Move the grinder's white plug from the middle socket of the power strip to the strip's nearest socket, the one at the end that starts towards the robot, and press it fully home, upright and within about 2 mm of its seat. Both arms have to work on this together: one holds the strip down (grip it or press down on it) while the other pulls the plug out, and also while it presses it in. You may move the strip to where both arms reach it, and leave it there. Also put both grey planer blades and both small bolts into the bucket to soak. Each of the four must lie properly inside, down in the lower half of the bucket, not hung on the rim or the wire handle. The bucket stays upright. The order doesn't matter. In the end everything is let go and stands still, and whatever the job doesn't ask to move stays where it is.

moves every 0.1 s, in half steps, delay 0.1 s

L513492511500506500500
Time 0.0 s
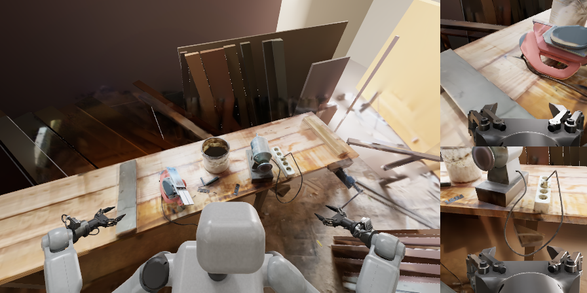C550 R630754349460558571587500549090e609730223 L349755350541559569587497451090e366723227

L525484522502514500500
L552466543504528498500
L567456558504538498500e450448567
L588448569504546500500e445440587
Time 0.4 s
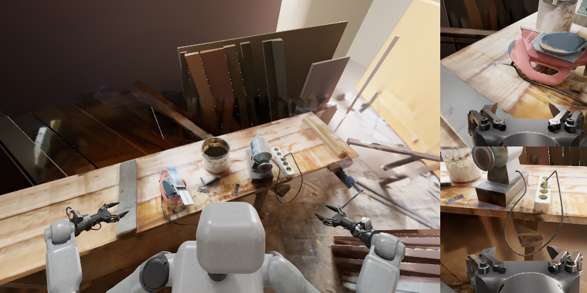C550 R630754349460558571587500549090e609730223 L357750356551558564579497439090e362720233

L594452570502546502500
L606452568504546504500
L612456565504544504500
L621464557502540508500
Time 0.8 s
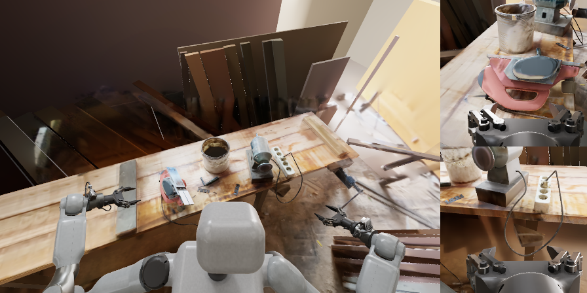C550 R630754349460558571587500549090e609730223 L378741370568558545555500417090e353711253

L625472552501538510500
L632482540501534514500
L634488534501530516500
L639498526501528518500
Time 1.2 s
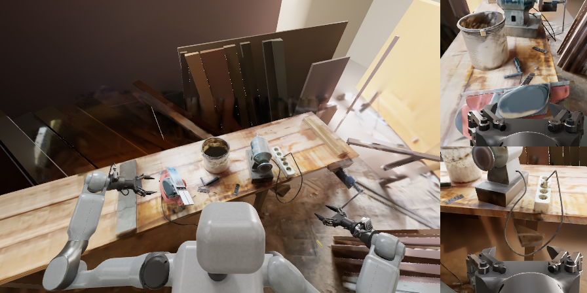C550 R630754349460558571587500549090e609730223 L403736380572563528533503406090e350704273

L641502522501526518500
L639512518501524518500
L639518516501522520500
L637530516499522518500
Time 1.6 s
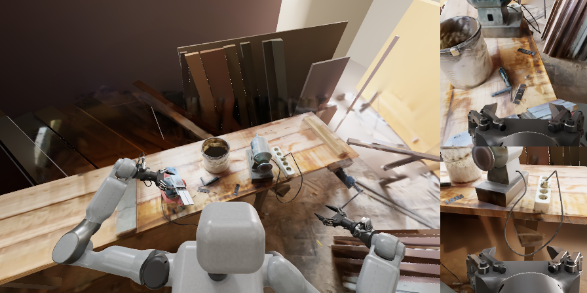C550 R630754349460558571587500549090e609730223 L430737385567572516517507402090e352698292

L637536514499524516500
L631548516497522516500
L629550516497520516500
L623558519497520514500
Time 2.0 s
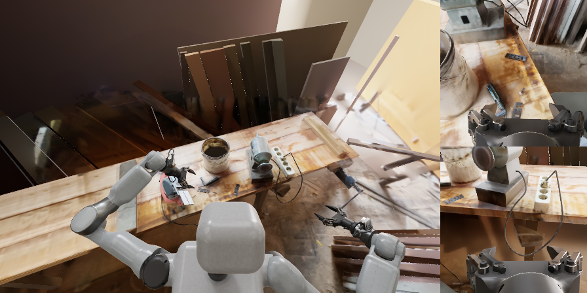C550 R630754349460558571587500549090e609730223 L458744389560580506500508400090e361692315

L621562521497520512500e586472611
L619570521495518512500e596474606
L615572523495518512500
L615572525497518510500
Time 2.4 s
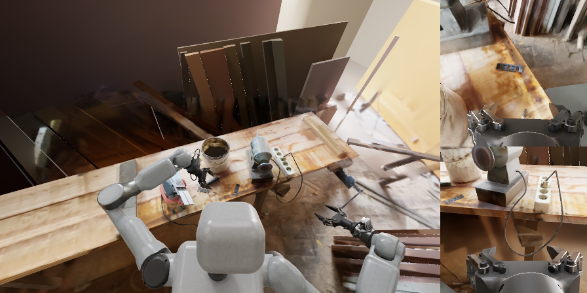C550 R630754349460558571587500549090e609730223 L483756393553585496485505401090e379688337

L613576525497516512500
L605568524497514510500
L595562524498514508500e621504557
L565546520498510506500e592500536
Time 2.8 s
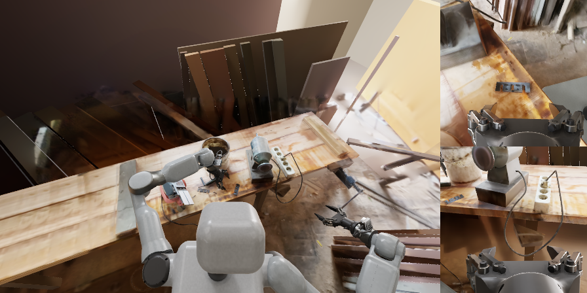C550 R630754349460558571587500549090e609730223 L506770396546588488473502404090e401690353

L543532517498506506500
L517514513
L506508504
L496502502
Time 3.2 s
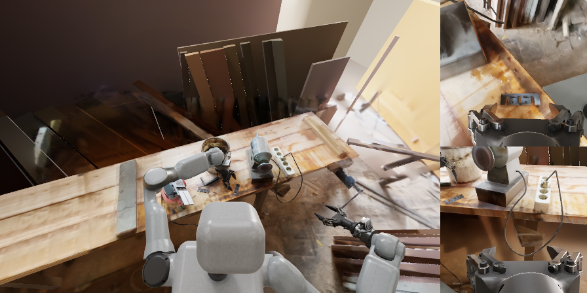C550 R630754349460558571587500549090e609730223 L514775399543589485469499405090e414690358

hold
hold
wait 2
L508518498
L514536499
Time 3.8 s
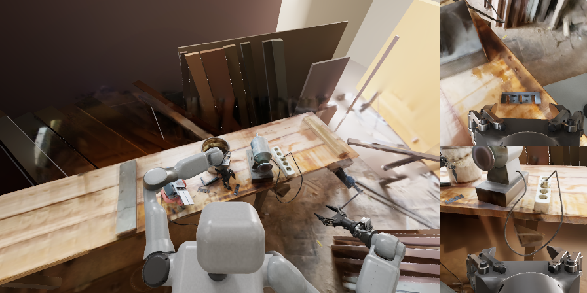C550 R630754349460558571587500549090e609730223 L514776399543589485469499405090e414691358

L520554497
L520562499500498500500
L516552499
L510540499
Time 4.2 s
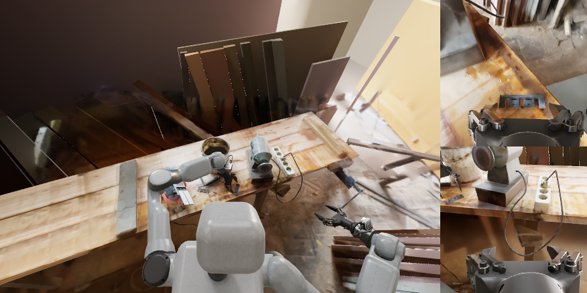C550 R630754349460558571587500549090e609730223 L518786398543589485469499405090e417695359

L506518504
L502506502
hold
hold
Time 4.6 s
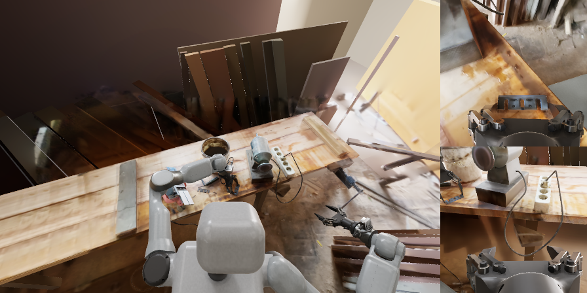C550 R630754349460558571587500549090e609730223 L518789398543589485469499405090e418698359

L500502502502498500460
L500502502502498500460
L498502496500500502460
L500502496500500502460
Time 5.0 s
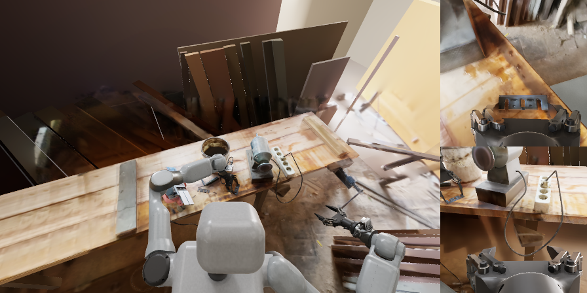C550 R630754349460558571587500549090e609730223 L519789399544589487470500405084e418698359

L500502496500500500460
hold
hold
hold
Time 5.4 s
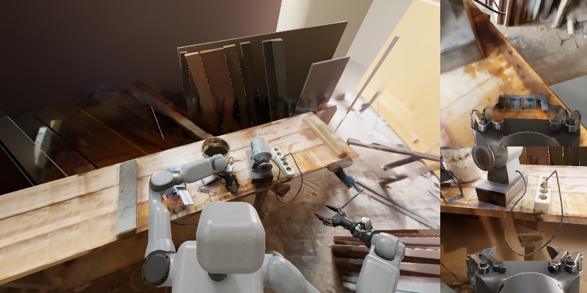C550 R630754349460558571587500549090e609730223 L519789398544589487470500405084e417697359

hold
L492486504
L484468505500502502490
L477426521510510503490
L478390535520516503490
L481364545530522506490
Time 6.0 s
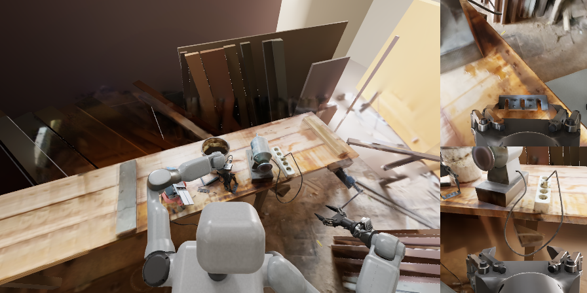C550 R630754349460558571587500549090e609730223 L515782399541590487466502406084e416692358

L485354547536528508490
L483350551538532508490
L481354555538534508490
L472364568539534510490
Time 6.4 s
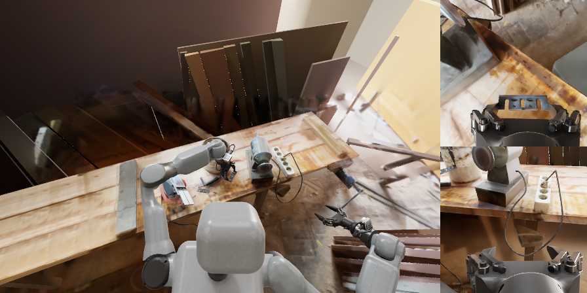C550 R630754349460558571587500549090e609730223 L510756408533594500446519418084e416675354

L467368582541534510490
L456388600539532512490
L449406611537532512490
L441438623535530514490
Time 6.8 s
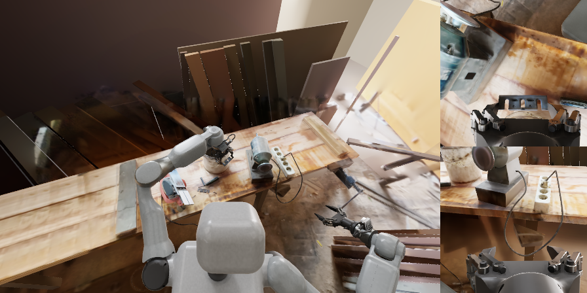C550 R630754349460558571587500549090e609730223 L502734425527595518425533442084e417664351

L436458630533526514490
L438498629527522514490
L441528623521520511490
L459580588510512509490
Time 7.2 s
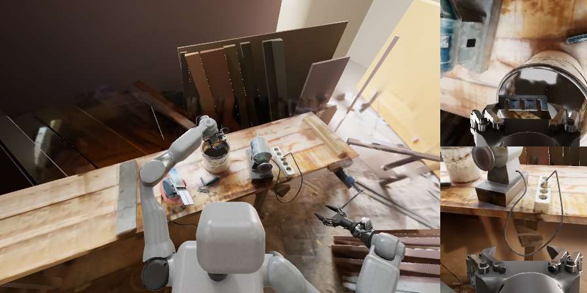C550 R630754349460558571587500549090e609730223 L489731453522591535411533469084e420667353

L476612559504504506490
L498636530498502504490e520582531
L505638516494502504490e522588527
L511624511492500500490
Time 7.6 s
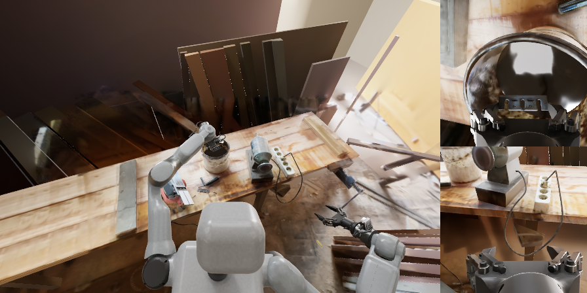C550 R630754349460558571587500549090e609730223 L485754461518592535409529471084e424678357

L511610511
L503578512498498500490
L500556508
L503518510
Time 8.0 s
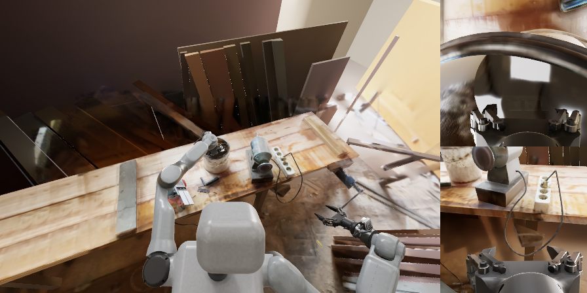C550 R630754349460558571587500549090e609730223 L487774462517593532408527471084e429691360

L500512502
L498510498
L498510496
L498510496
L498510496
L498510496
L498510496
L498510496
L498510496
L498510496
L498510496
L498510496
L498508496496500502514
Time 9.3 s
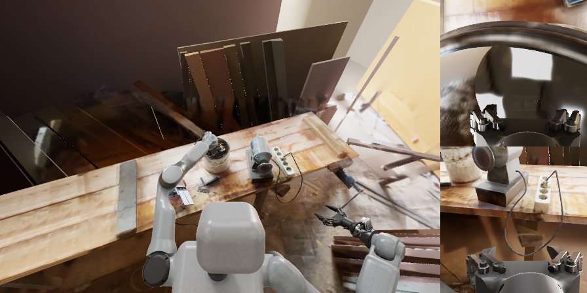C550 R630754349460558571587500549090e609730223 L487775463518593532409528470084e430692361

L498506496496500502506
L498488496498500500506
L498460500
L498414500506500496500
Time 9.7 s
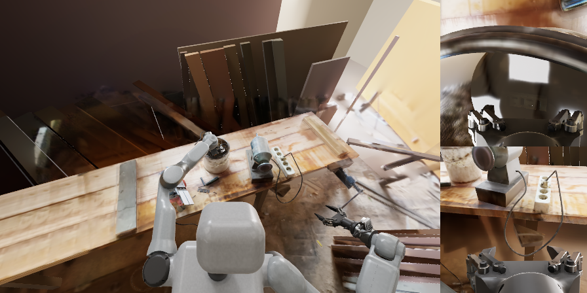C550 R630754349460558571587500549090e609730223 L487775462517594530408526470088e430691361

L500384496508500494500e461452488
L500356494508500494500e461444484
L505348490506502494500
L501344478506504494500
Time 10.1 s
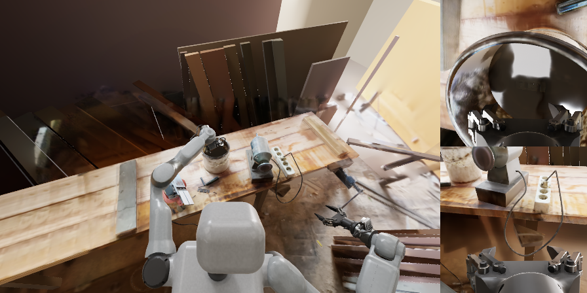C550 R630754349460558571587500549090e609730223 L485755460518593533409528470089e423682358

L490350465506504496500
L476380430504508502500
L470406398500514506500
L463444374495518510500
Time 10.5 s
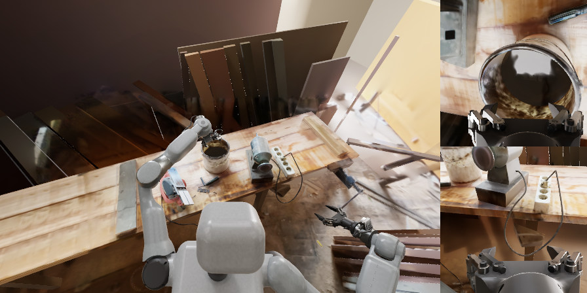C550 R630754349460558571587500549090e609730223 L480730450519592534408528474089e413670352

L464462368495520512500
L464496364493522514500
L464516366493522514500
L465556380491524514500e441484452
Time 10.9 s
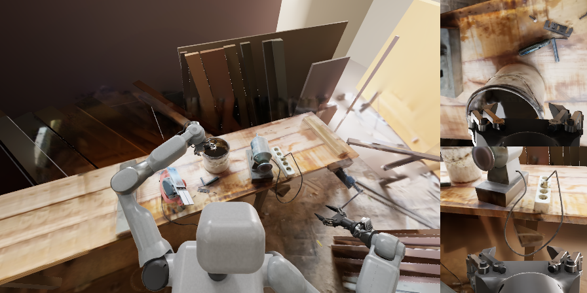C550 R630754349460558571587500549090e609730223 L471727425514595528403519485089e396664341

L468582394489526515500e456490463
L471608416489524515500
L480618433489522513500
L484630439487522511500
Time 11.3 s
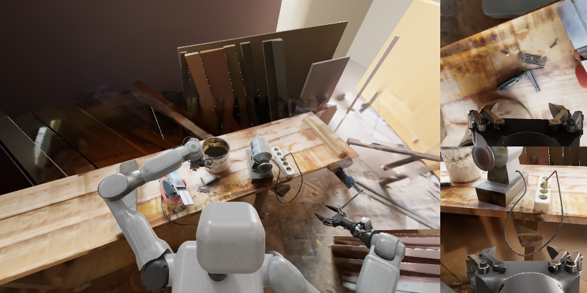C550 R630754349460558571587500549090e609730223 L465744406508598519400508500089e387665336

L485632443487522511500
L487622455489518509500
L492614465492514508500
L497582484496508504500
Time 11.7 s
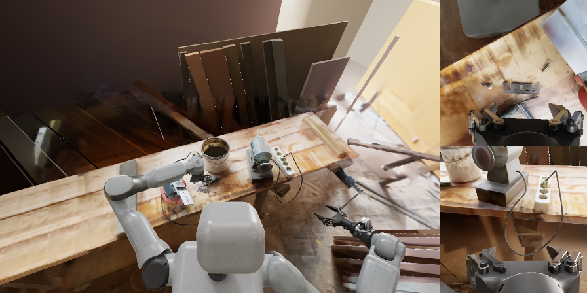C550 R630754349460558571587500549090e609730223 L461770396502599512401500513089e386674339

L500556494
L504522502
L504504502e506494502
L504494506e506488500
